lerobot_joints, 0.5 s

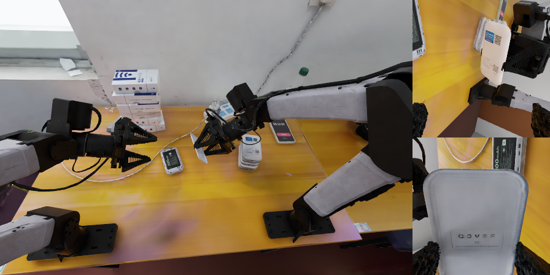R joints 28 91 51 -28 -56 26, 210 -36 116, -21 83 -53, 11 -51 -85, 63. L joints -13 58 27 -17 57 -53, 190 117 150, 15 -90 -40, 18 -37 91, 84. Camera -90 2 553, 62 -10 -78, -8 -99 6
{"right_j1.pos": 28.4, "right_j2.pos": 91.0, "right_j3.pos": 51.2, "right_j4.pos": -28.2, "right_j5.pos": -55.9, "right_j6.pos": 26.3, "right_grip.pos": 67, "left_j1.pos": -13.3, "left_j2.pos": 58.4, "left_j3.pos": 27.2, "left_j4.pos": -17.3, "left_j5.pos": 57.4, "left_j6.pos": -53.1, "left_grip.pos": 90}

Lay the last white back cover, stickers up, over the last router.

{"right_j1.pos": 29.0, "right_j2.pos": 86.4, "right_j3.pos": 29.6, "right_j4.pos": 36.7, "right_j5.pos": -70.3, "right_j6.pos": 72.8, "right_grip.pos": 60, "left_j1.pos": -25.4, "left_j2.pos": 76.6, "left_j3.pos": 12.1, "left_j4.pos": 55.3, "left_j5.pos": 55.3, "left_j6.pos": -89.1, "left_grip.pos": 90}
